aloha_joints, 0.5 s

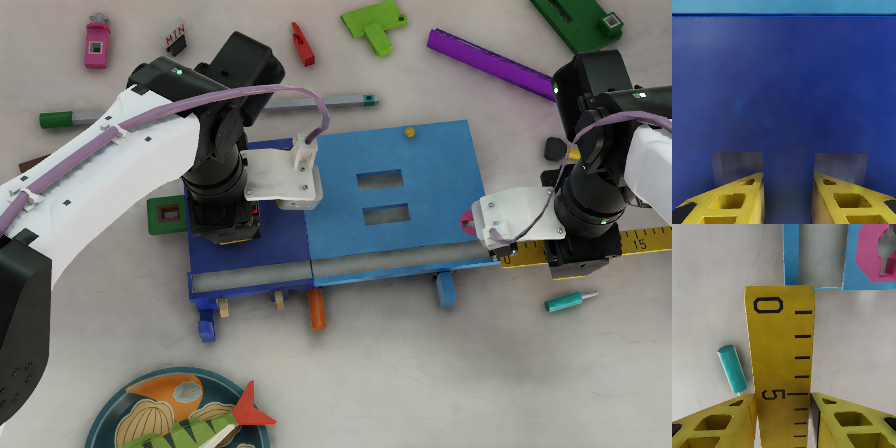R joints 8 103 76 -63 0 -89, 324 -265 72, -1 1 -100, 99 11 0, 25. L joints -31 125 100 -59 4 52, 378 69 41, 5 -10 -99, -99 -13 -4, 21. Camera 3 2 859, 40 -5 -91, -3 -100 4
[-0.536, 2.182, 1.748, -1.030, 0.065, 0.902, 0.23, 0.135, 1.802, 1.326, -1.097, -0.007, -1.547, 0.27]

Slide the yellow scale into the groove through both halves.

[-0.536, 2.182, 1.748, -1.030, 0.065, 0.902, 0.00, 0.084, 1.895, 1.356, -1.024, -0.007, -1.625, 0.00]
